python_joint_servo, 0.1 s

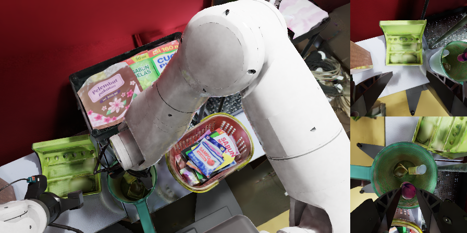R joints -156 97 122 -106 103 23 1, 303 19 122, 5 11 -99, 100 6 6, 31. L joints 130 57 -86 -137 -136 -8 18, 305 236 180, 33 -9 -94, -26 -96 0, 89. Camera 102 -2 907, 36 -17 -92, -42 -91 0
right.servo_j([-2.723, 1.685, 2.135, -1.847, 1.796, 0.396, 0.018])
right.gripper.move(0.031)
left.servo_j([2.262, 1.002, -1.507, -2.389, -2.365, -0.136, 0.318])
left.gripper.move(0.089)

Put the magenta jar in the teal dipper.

right.servo_j([-2.844, 1.721, 2.084, -1.766, 1.771, 0.367, -0.016])
right.gripper.move(0.000)
left.gripper.move(0.090)
